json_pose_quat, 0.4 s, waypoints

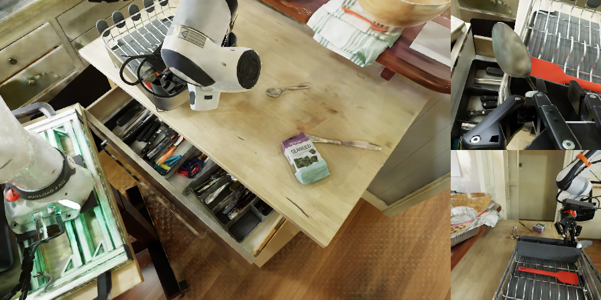R 377 125 173, -24 76 -60, 89 42 17, 29. Camera 242 -433 778, 22 40 -89, 88 -48 1
{"arm": {"position": [0.377, 0.125, 0.173], "rotation": [0.330, -0.450, -0.774, -0.299], "gripper": 0.029}}

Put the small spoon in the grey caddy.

{"arm": {"position": [0.411, 0.070, 0.207], "rotation": [0.303, -0.434, -0.801, -0.281], "gripper": 0.028}}
